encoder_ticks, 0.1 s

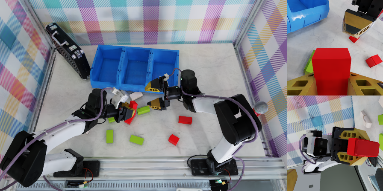R joints 22 95 41 40 -74 90, 266 -21 188, -11 99 -7, -21 -10 -97, 95. L joints -30 70 28 8 34 -3, 237 58 129, 31 -82 -47, -79 -50 36, 31. Camera -165 -12 950, 50 1 -87, -1 -100 -2
2303,3132,2514,2509,1211,3067,95,1705,2842,2370,2134,2431,2012,31

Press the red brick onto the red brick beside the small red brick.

2333,3202,2545,2648,1169,3175,95,1757,2835,2309,2386,2568,1985,0
